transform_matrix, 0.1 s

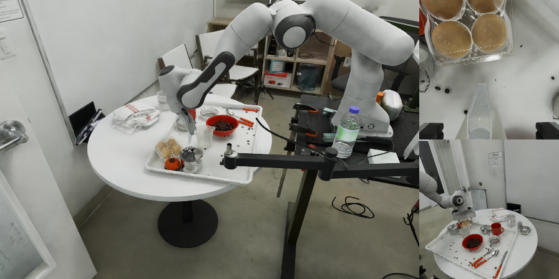R 662 135 118, -19 -17 -97, 66 -75 0, 78. Camera 260 1083 770, 25 -78 -58, -95 -30 0
matrix: 0.726 0.659 -0.195 0.662 0.636 -0.752 -0.173 0.135 -0.260 0.001 -0.966 0.118; gripper: 0.078

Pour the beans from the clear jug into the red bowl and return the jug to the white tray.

matrix: 0.724 0.656 -0.213 0.629 0.632 -0.754 -0.177 0.117 -0.277 -0.006 -0.961 0.165
